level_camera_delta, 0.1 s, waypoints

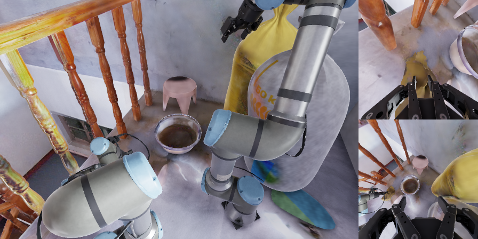R 213 275 787, -21 88 44, 92 2 40, 87. L -292 891 653, 13 89 43, 89 -30 35, 36. Camera 997, 0 67 75, 100 0 0

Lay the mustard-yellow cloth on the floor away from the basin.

R500500500500500500501 L507501502495500510464
